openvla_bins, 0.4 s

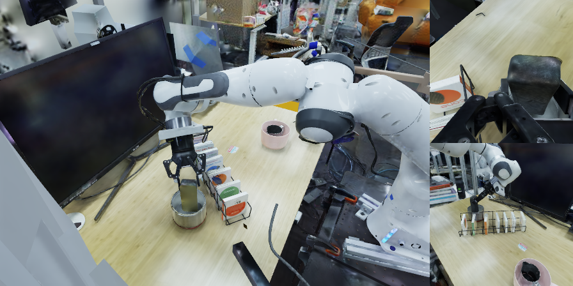R -81 137 867, 18 97 -17, -98 18 -4, 52. Camera 798, 0 -78 -63

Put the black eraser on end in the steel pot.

128 135 133 127 129 128 37
